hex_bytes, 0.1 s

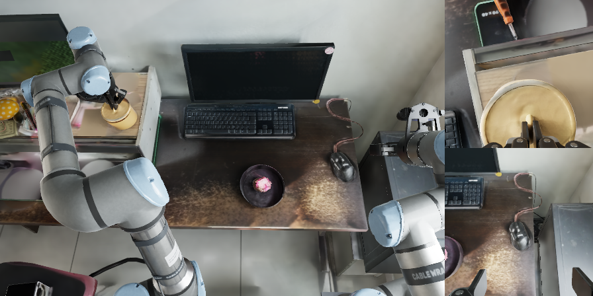R 400 861 475, 1 87 49, 100 0 -2, 88. L -432 1018 764, -1 100 -1, -98 -1 20, 8. Camera 1292, -5 87 50, 100 5 0

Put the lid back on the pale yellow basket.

80080080080080080000080180080E800800800FFB
